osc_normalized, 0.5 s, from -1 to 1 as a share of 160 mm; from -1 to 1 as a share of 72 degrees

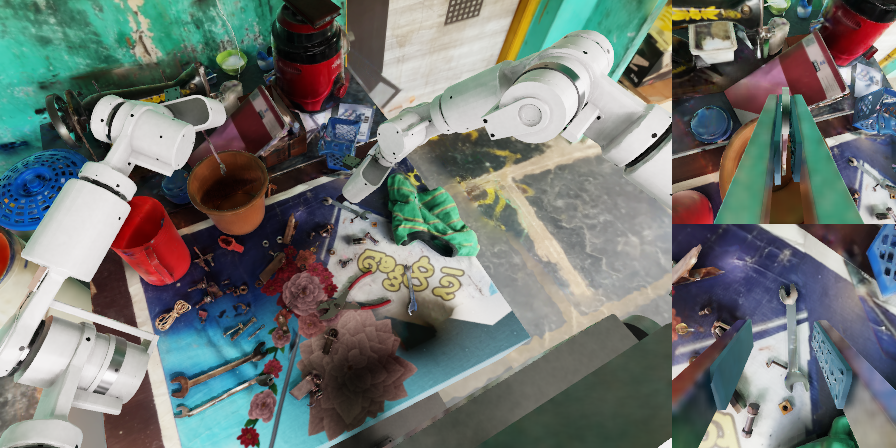R 580 -191 87, 33 28 -90, 54 -84 -7, 41. L 737 59 289, 60 -34 -72, -32 -93 18, 4. Camera 92 96 893, 45 -24 -86, -46 -89 0

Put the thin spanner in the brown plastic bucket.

[0.040, -0.029, -0.055, -0.053, 0.000, -0.008, 0.11, 0.010, -0.004, 0.004, 0.003, -0.008, -0.003, 1.00]
